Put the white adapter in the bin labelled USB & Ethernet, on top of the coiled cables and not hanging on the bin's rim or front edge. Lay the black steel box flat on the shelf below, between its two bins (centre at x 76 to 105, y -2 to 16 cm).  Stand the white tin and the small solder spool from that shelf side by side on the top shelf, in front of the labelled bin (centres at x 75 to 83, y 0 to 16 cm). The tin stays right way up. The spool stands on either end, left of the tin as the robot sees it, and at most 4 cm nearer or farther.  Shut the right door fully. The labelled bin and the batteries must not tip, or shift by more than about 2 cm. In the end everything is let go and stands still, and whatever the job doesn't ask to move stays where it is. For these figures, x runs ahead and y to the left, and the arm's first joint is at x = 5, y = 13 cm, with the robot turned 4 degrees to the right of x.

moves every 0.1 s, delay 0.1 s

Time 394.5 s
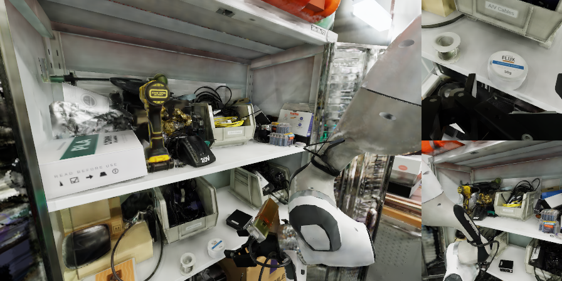C512 R520608365426546549554496584088e589475284

R499503496496501502500
R499503496497501501500
R499503496
R499502496
R500501497
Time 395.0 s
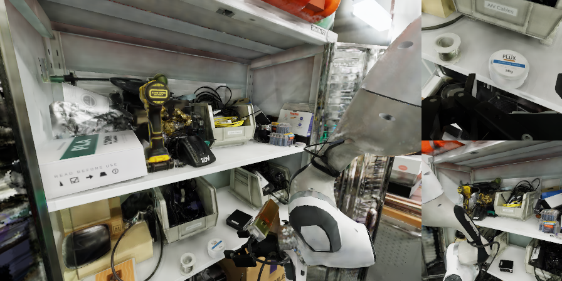C512 R520608365426546549555499583088e589476285

hold
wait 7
R493504505
R484509512
R475515517
R469523522
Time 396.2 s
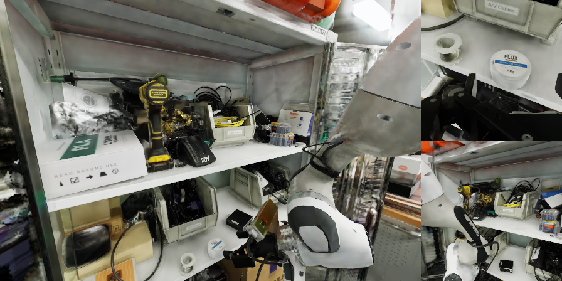C512 R518609365426546549555500583088e588477285

R465529523
R464533524
R469529521
R475524518
R482516513499500499469
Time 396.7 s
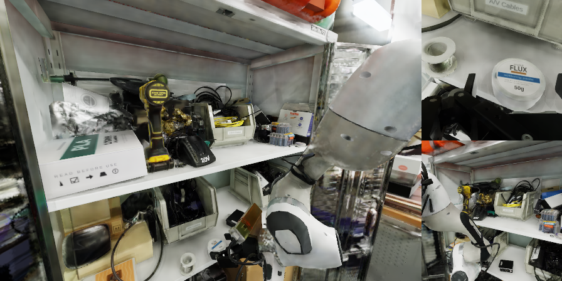C512 R510615371426546549555500583088e583485290

R487510511499500500469
R491504508500500500460
R493501506500500500460
R494498504500499499460
R495496504500499499460
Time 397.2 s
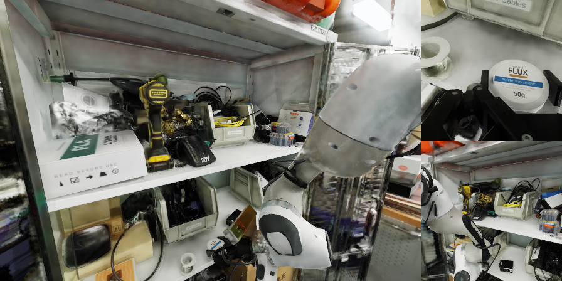C512 R506619373426546549555500583062e581489292

R493485504500499499460
R491475505500499500460
R492476503
R493479501
R494486499
